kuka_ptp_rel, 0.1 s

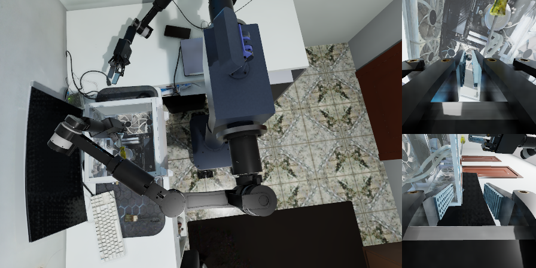R joints -42 35 -64 -162 68 132, 533 -223 279, 36 93 6, -2 -5 100, 48. L joints -9 94 -37 76 -94 30, 484 62 311, -5 -13 -99, 95 30 -9, 9. Camera 152 318 1271, -2 -21 -98, -99 12 0

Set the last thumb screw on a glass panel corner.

R: GRIP(49.8)
L: PTP_REL {A1 0.04, A2 4.44, A3 -1.77, A4 1.09, A5 0.95, A6 2.39}
L: GRIP(0.0)
